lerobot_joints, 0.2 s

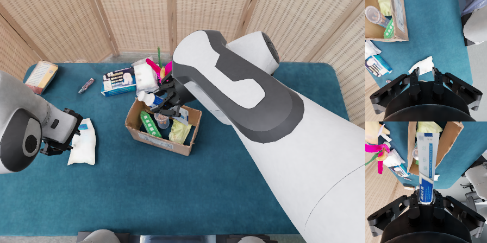R joints -2 -9 25 -137 64 128 24, 429 72 295, -2 71 -70, -100 -4 0, 37. L joints 4 -31 10 -162 7 132 70, 330 328 216, 0 -1 -100, -96 29 -1, 38. Camera 157 -7 858, 36 1 -93, 4 -100 1
{"right_j1.pos": -1.6, "right_j2.pos": -8.7, "right_j3.pos": 25.4, "right_j4.pos": -137.1, "right_j5.pos": 63.7, "right_j6.pos": 128.4, "right_j7.pos": 24.4, "right_grip.pos": 44, "left_j1.pos": 3.8, "left_j2.pos": -31.2, "left_j3.pos": 10.3, "left_j4.pos": -162.4, "left_j5.pos": 6.6, "left_j6.pos": 131.6, "left_j7.pos": 70.1, "left_grip.pos": 45}

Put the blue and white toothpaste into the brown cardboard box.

{"right_j1.pos": -1.6, "right_j2.pos": -8.5, "right_j3.pos": 25.5, "right_j4.pos": -137.5, "right_j5.pos": 64.1, "right_j6.pos": 128.7, "right_j7.pos": 23.7, "right_grip.pos": 0, "left_j1.pos": 3.8, "left_j2.pos": -31.2, "left_j3.pos": 10.3, "left_j4.pos": -162.4, "left_j5.pos": 6.6, "left_j6.pos": 131.6, "left_j7.pos": 70.1, "left_grip.pos": 45}
